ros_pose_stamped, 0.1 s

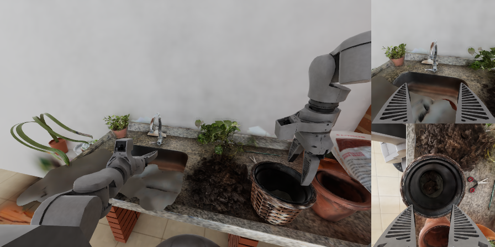R 144 -363 231, 7 -14 -99, 99 -14 9, 89. L 288 214 185, 92 -3 -40, -2 -100 1, 118. Base. Camera -237 23 608, 89 0 -46, 0 -100 1
right_pose: {position: {x: 0.1443, y: -0.3632, z: 0.2310}, orientation: {x: 0.755, y: 0.651, z: -0.021, w: 0.077}}
right_gripper: {position: 0.0891}
left_pose: {position: {x: 0.2880, y: 0.2139, z: 0.1853}, orientation: {x: 0.836, y: -0.005, z: 0.549, w: 0.012}}
left_gripper: {position: 0.1185}
base: {forward: 0.0000, left: 0.0000, turn_left: 0.000}

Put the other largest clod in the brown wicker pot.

finished: true
